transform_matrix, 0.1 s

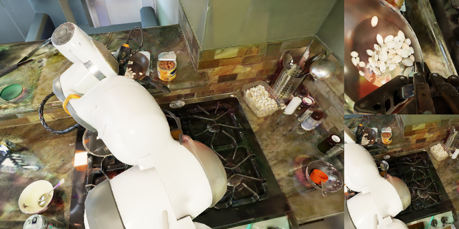R 788 164 212, 38 -21 -90, -81 39 -43, 4. Camera 155 50 814, 58 -10 -81, -18 -98 0
matrix: -0.442 -0.813 0.379 0.788 -0.897 0.389 -0.210 0.164 0.023 -0.433 -0.901 0.212; gripper: 0.004

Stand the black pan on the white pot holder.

matrix: -0.427 -0.807 0.408 0.798 -0.904 0.372 -0.210 0.163 0.018 -0.458 -0.889 0.210; gripper: 0.000
